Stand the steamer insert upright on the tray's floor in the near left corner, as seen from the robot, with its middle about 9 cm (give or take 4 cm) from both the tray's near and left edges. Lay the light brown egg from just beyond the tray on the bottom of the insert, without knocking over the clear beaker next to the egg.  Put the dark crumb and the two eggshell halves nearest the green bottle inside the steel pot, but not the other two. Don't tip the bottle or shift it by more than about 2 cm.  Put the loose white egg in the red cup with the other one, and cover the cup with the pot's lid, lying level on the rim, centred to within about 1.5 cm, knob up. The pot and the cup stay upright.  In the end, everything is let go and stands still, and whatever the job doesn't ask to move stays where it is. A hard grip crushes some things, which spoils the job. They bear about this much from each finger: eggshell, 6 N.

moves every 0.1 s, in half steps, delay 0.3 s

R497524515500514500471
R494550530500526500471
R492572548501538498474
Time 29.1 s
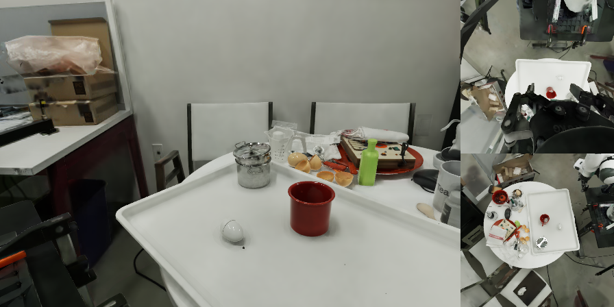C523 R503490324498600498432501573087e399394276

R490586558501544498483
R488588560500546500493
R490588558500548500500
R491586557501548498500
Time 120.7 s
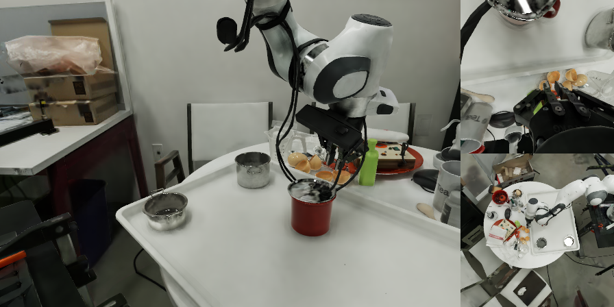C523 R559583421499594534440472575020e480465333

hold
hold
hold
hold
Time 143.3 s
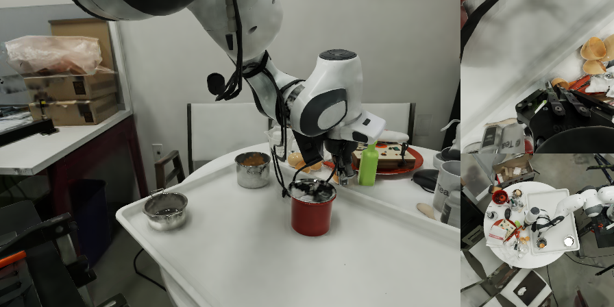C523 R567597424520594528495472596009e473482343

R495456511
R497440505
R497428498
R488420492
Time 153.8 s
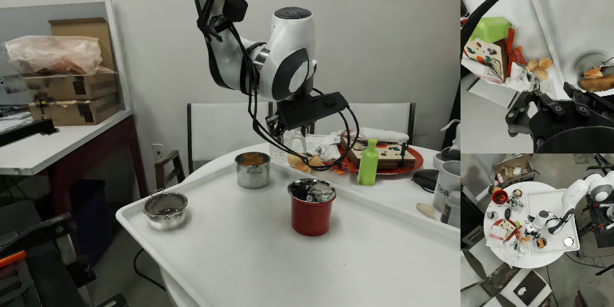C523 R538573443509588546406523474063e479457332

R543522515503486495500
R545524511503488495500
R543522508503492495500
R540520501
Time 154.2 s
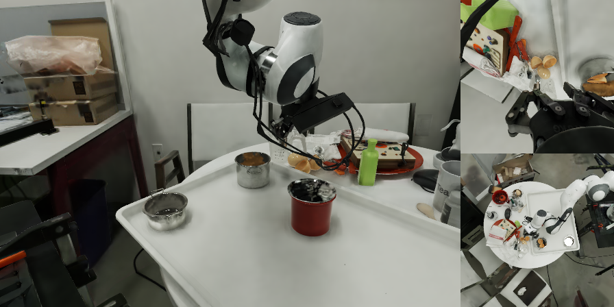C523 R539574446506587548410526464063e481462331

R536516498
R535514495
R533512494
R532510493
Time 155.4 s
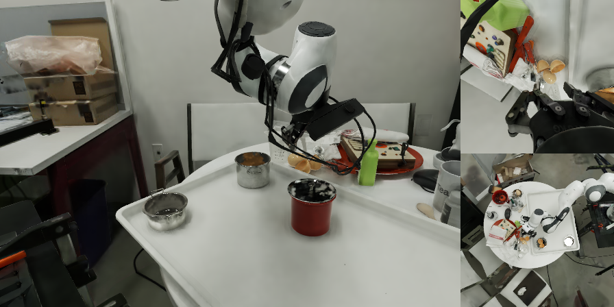C523 R545578446506586550413529461063e483471330

hold
hold
hold
hold
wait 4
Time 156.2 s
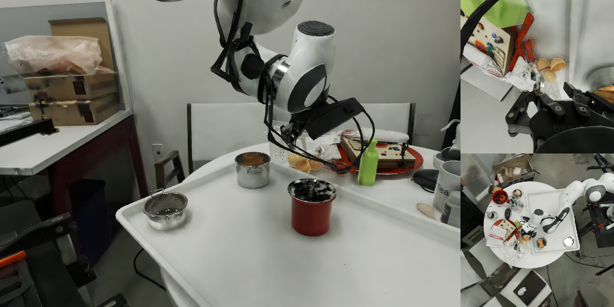C523 R545578447506586551413529461063e483471330

hold
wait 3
R496500499
R496500499
hold
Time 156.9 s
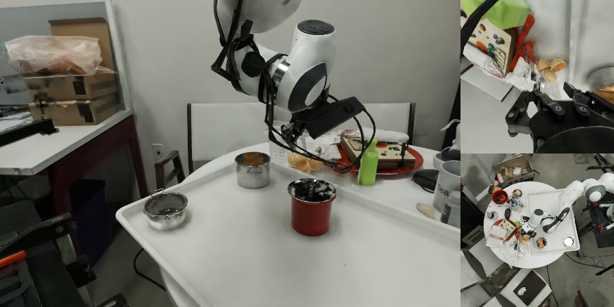C523 R545577447506586550413529461063e482471330

hold
hold
hold
hold
R502512511
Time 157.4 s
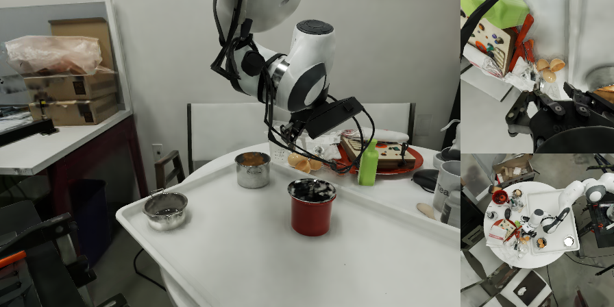C523 R544577447506587550413529461063e482471330

R503526521
R503540528
R507552536
R510558538
R513560538
R517556536
R517552531
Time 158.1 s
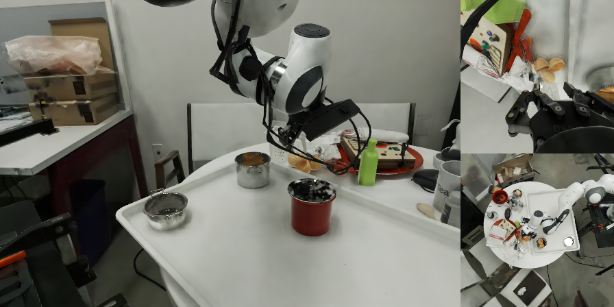C523 R543580449505587548413528459063e481473332

R518548527
R519544522
R516542518
R516538516
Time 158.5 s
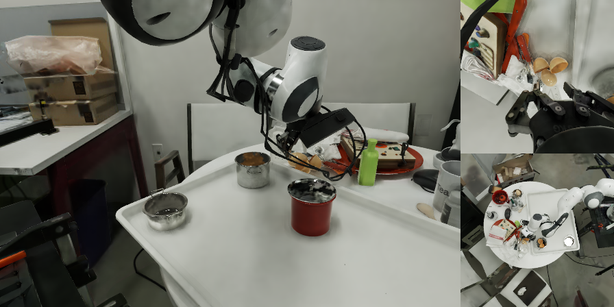C523 R543586453505588548413527460063e478481336

R514532512
R512530511
R510530510e471548521
R509530508e472544520
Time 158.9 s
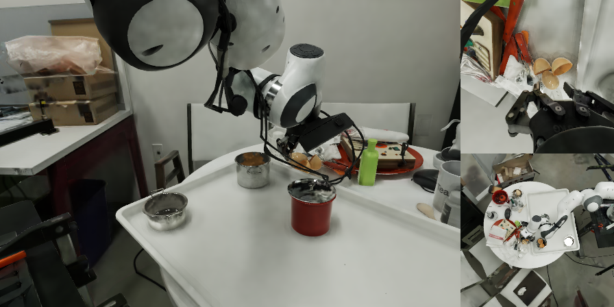C523 R543589454506588548413528460063e476486339

R508530506
R507528504
R506530499
R507528497
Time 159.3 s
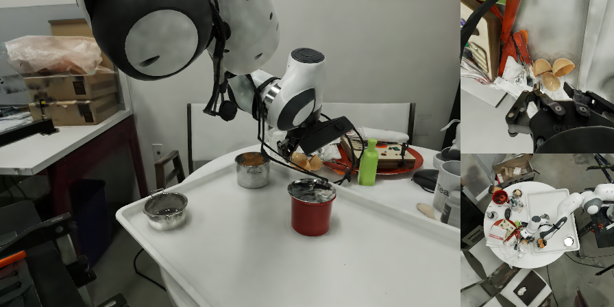C523 R544592456506587549412528461063e474489341

R508526496
R508522498
R508520498
R507520500
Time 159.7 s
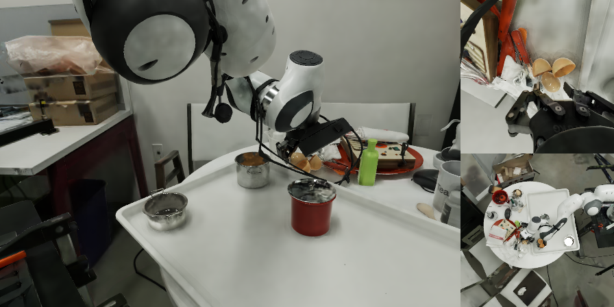C523 R543593456506587548412528461063e473490342

R507520500
R508516498
R512508501
R513498502
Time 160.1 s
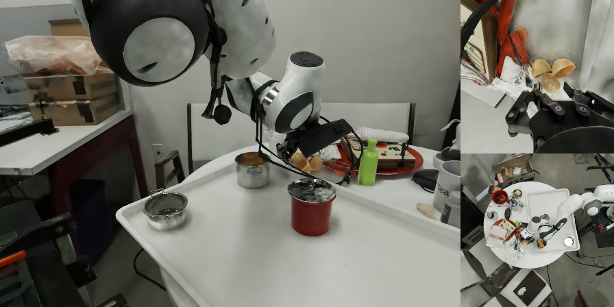C523 R543594456505587549412528460063e472491342

R511490505
R505490503
R499492504
R496496502
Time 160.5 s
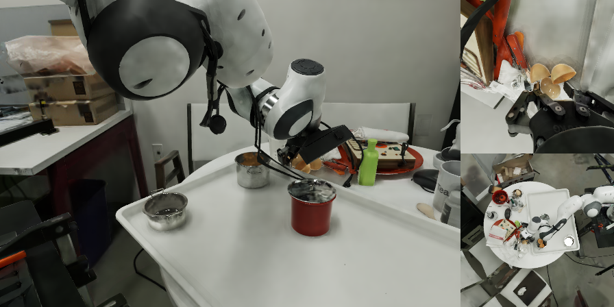C523 R544597455506587549413528460063e471494342

R496500499
R497502498
R498502496
hold
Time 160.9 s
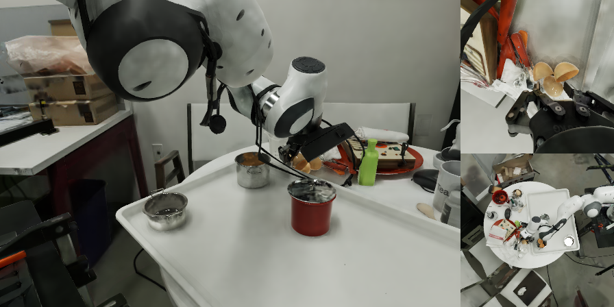C523 R545595456506586550413529461063e471494342

hold
hold
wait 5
R499496502
R501496503
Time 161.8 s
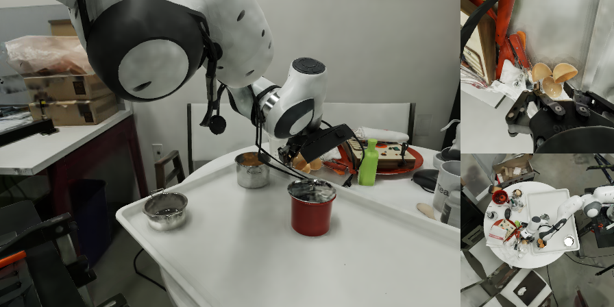C523 R544596456506587550413528461063e471494342

R501496503
R502496501
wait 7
R498500499500500500460
R500500500500500500460
R501500498500500500460
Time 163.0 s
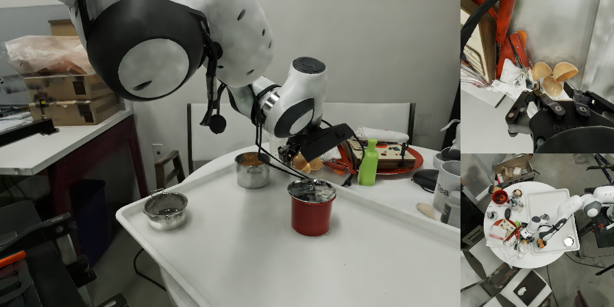C523 R544595456506586550413529461063e471494342

R501500498500500500460
R501500498500500500460
R500500500500500500460
hold
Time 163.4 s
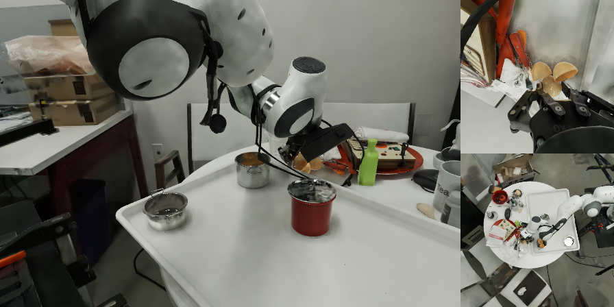C523 R544595456506586550413528461051e471494342

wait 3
R495496494
R489492488
R488482482
R487474477
R489464471
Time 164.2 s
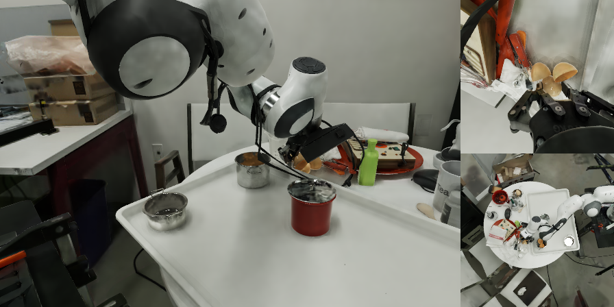C523 R544595456506586550413528461050e471494342

R489456466
R490450462
R490446457494502501490
R490444454494502501490
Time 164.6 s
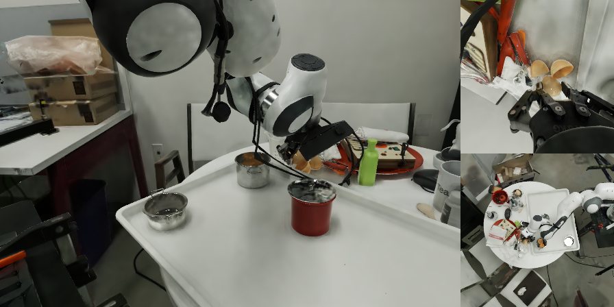C523 R543593455505585552413529461050e475488339

R488442453494502501490
R480442448496504499490e513396470
R472440442496504499490e510390468
R453446437492508502490
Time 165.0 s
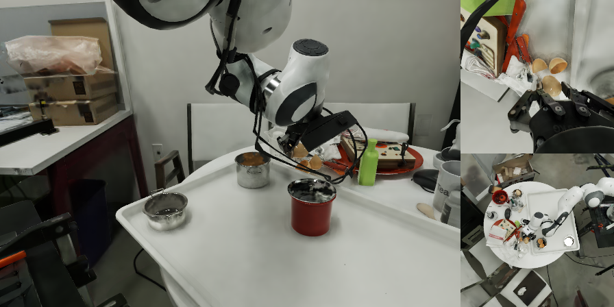C523 R542584450505585552413529460050e480475335

R437450433487514505490
R427458433483518508490
R420460436483520508490
R420462441483520508490
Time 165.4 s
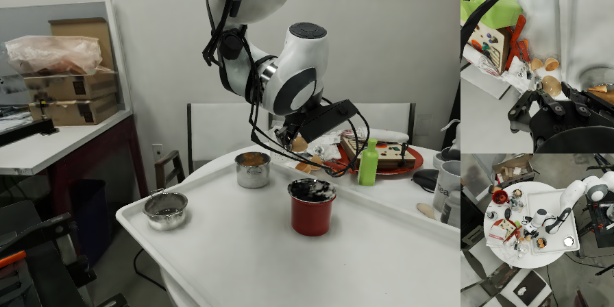C523 R539577443506586551413529460050e482463330

R419464445484522506490
R419466448484522506490
R420468450485522504490
R421468453485522504490
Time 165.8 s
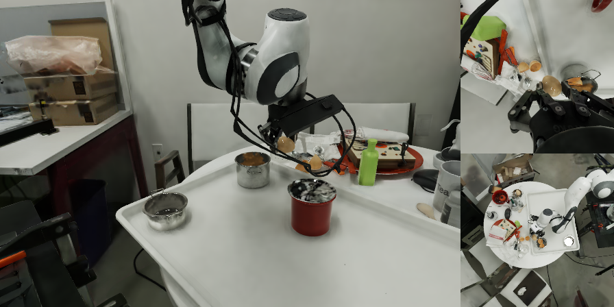C523 R528574434505590543410523464050e478448330

R422470459485522504490
R422470462485520504490
R421472463488520504490
R422472466488520504490
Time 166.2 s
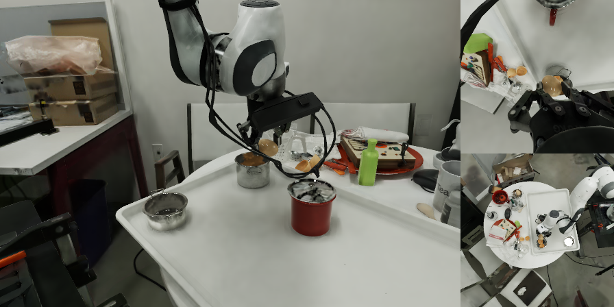C523 R517572425506594535406517470050e471436332

R420474468488520504490
R421476470488520504490
R420476472488520504490
R420478472488520504490
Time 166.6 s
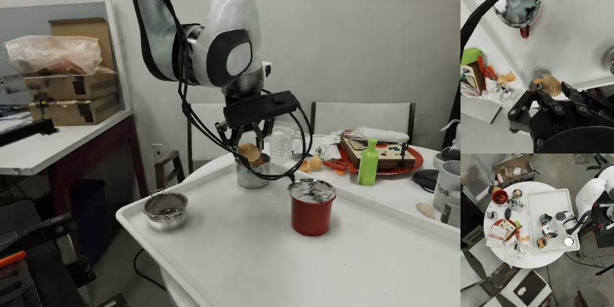C523 R505571417505596527404512476050e463428334

R418480471488520504490
R416480470488520504490
R415482472487520505490
R415484472485518504490
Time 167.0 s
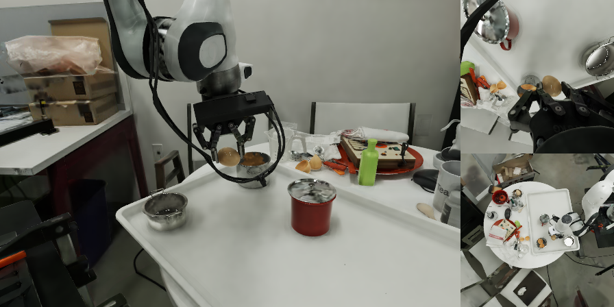C523 R493571410505598519402508484050e455421336

R415484472485518504490
R417486473485518504490
R416488474487518505490
R440488488491514503490
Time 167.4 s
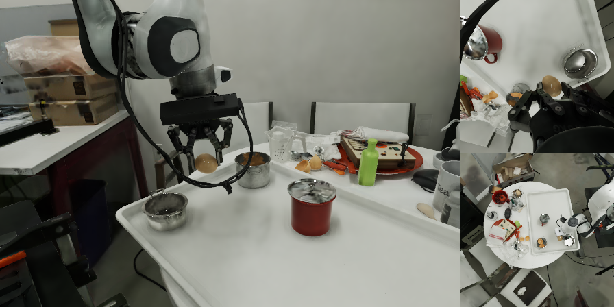C523 R482571403503599513401505491050e449417337

R448490491491514503490
R455492496492512502490
R456492497492512502490
R465490505494510501490
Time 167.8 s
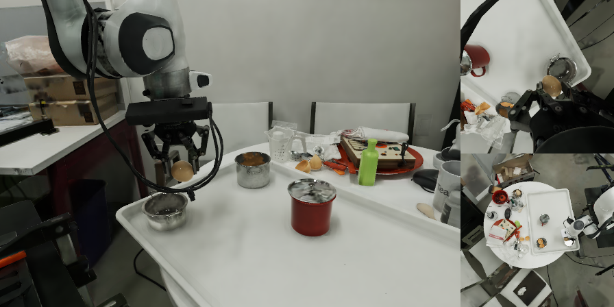C523 R469572395501600505400501499050e441413337

R469494510496506502490
R475496515
R478498514498504499490
R479498517
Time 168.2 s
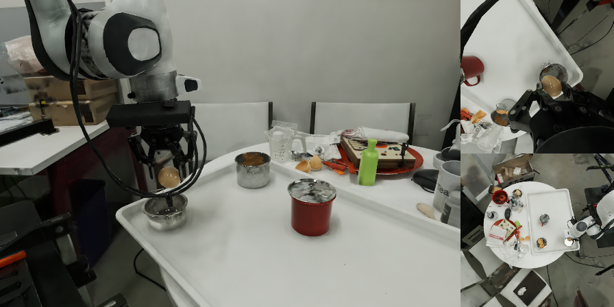C523 R463573391500600501400500503050e439412338

R480498523
R481498524
R485498526503504499490
R486500527
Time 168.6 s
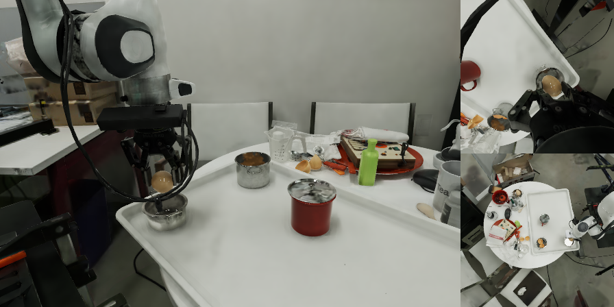C523 R460574388499600499400499504050e437412338

R491498530
R494496534
R497496537
R496494538
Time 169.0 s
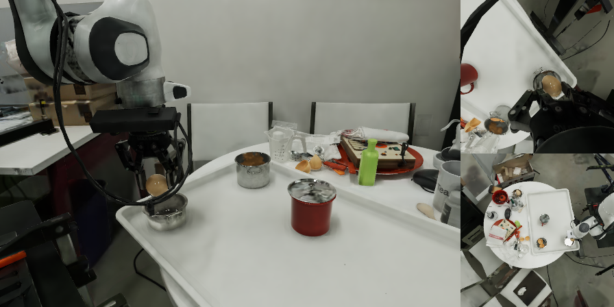C523 R458575387499600498400499505050e437412339

R498496535
R500498529
R500500517
R503504507
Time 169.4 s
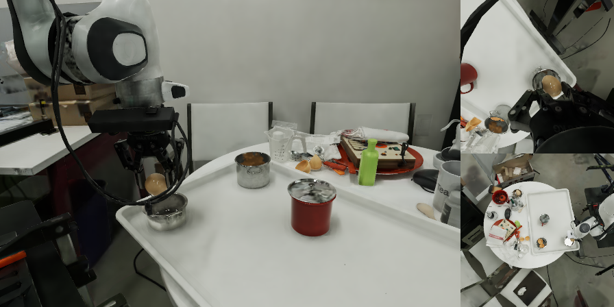C523 R457574388499600499400499506050e436412339

R501506498
R501506496
R501506496
R502504497
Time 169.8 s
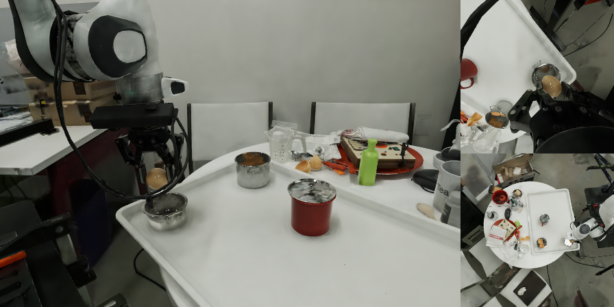C523 R457573392500600501400500506050e435412339

hold
hold
hold
hold
